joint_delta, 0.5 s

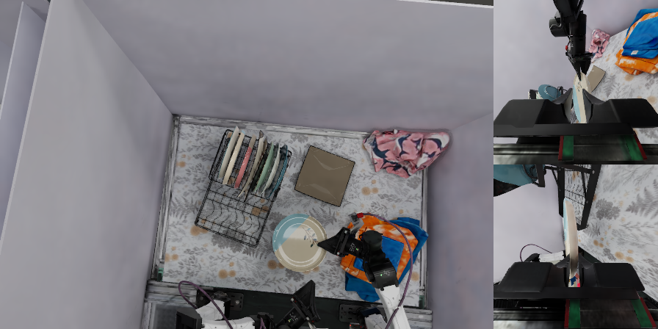R joints 19 84 76 -38 -41 49, 293 -61 256, 30 78 -55, -3 -56 -83, 13. L joints -90 67 45 25 -48 59, 151 -24 315, 76 -65 5, -32 -44 -84, 22. Camera 364 219 1533, 15 2 -99, 10 -100 0

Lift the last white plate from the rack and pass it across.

R479658583325321159487 L636400635196558267498
